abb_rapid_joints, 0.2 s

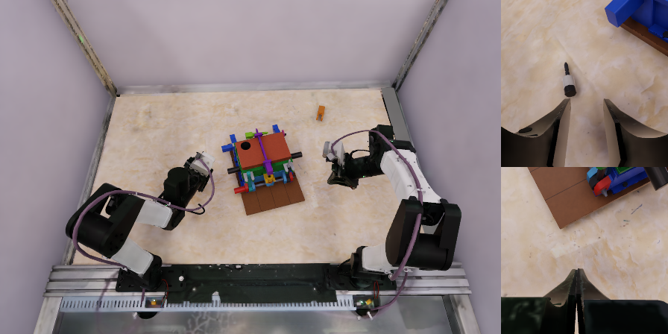R joints -7 81 56 -58 -48 -81, 262 -233 117, 18 73 -65, 97 -23 1, 0. L joints -25 90 17 56 -6 18, 349 172 57, 90 -31 -30, -40 -86 -33, 33. Camera -159 -17 945, 49 3 -87, 0 -100 -3
T_ROB_R: MoveAbsJ [-7.3,80.8,56.3,-58.3,-48.2,-81.4], vmax, fine, tool0;
T_ROB_R: g_MoveTo 0.0;
T_ROB_L: MoveAbsJ [-25.3,90.3,17.0,55.9,-6.1,18.5], vmax, fine, tool0;
T_ROB_L: g_MoveTo 33.0;

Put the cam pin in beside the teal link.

T_ROB_R: MoveAbsJ [-7.6,81.2,56.4,-58.6,-48.4,-81.9], vmax, fine, tool0;
T_ROB_L: MoveAbsJ [-22.9,88.0,22.1,44.7,-8.3,6.1], vmax, fine, tool0;
T_ROB_L: g_MoveTo 32.9;
